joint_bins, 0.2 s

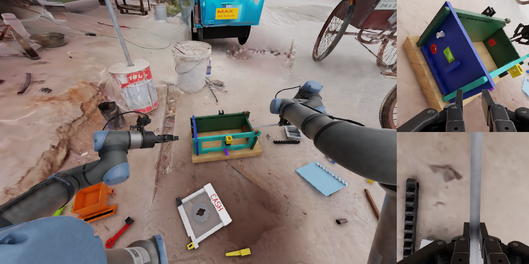R joints -94 -131 -72 -58 93 -105, 772 -485 87, 17 3 -99, 97 17 17, 12. L joints -64 -87 -134 -35 32 25, 517 161 217, 48 -71 -52, -33 -69 64, 24. Camera 94 4 750, 66 6 -75, 6 -100 -3

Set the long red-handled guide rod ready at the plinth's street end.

129 129 126 129 128 129 0 128 128 128 128 128 128 69
